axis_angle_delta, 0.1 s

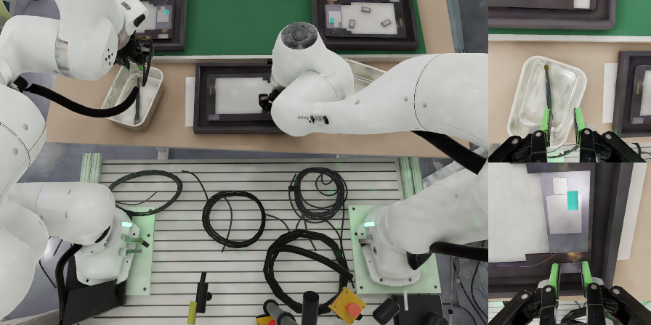R 300 -96 43, 0 0 -100, 1 -100 0, 24. L 378 286 159, 17 0 -99, 1 -100 0, 27. Camera -144 10 973, 31 0 -95, 0 -100 0

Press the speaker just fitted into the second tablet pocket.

right position: -0.1 0.0 -0.1; rotation: -0.99 0.07 0.12 0.1; gripper: 0.0
left position: 0.0 0.0 0.0; gripper: 2.7
